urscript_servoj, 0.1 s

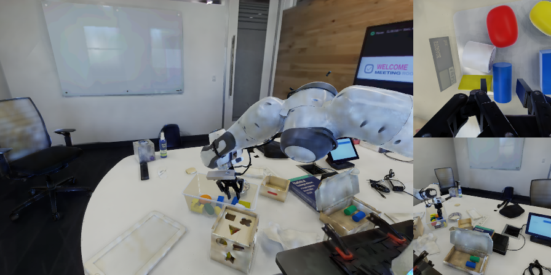R joints 52 76 -39 -74 38 117 50, 592 234 57, -22 -23 -95, 65 69 -31, 45. Camera -148 615 679, 89 -28 -36, -30 -96 2
servoj([0.9107, 1.3194, -0.6893, -1.2847, 0.6664, 2.0469, 0.8663])
rq_move(126)

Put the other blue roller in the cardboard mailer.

servoj([0.8988, 1.3498, -0.6791, -1.2609, 0.6771, 2.0742, 0.8628])
rq_move(125)
